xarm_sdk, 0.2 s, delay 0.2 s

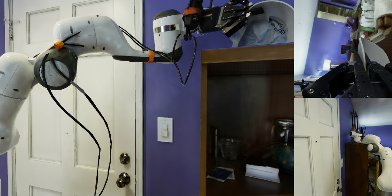R 407 -699 119, -33 -94 -11, -17 17 -97, 8. Camera -168 -707 -109, 84 54 -3, 54 -84 0
arm.set_servo_cartesian([406.9, -699.5, 119.4, -96.4, -12.5, 161.8])
arm.set_gripper_position(74)

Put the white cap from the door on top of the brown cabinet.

arm.set_servo_cartesian([414.6, -688.2, 123.3, -97.8, -12.4, 163.6])
arm.set_gripper_position(466)
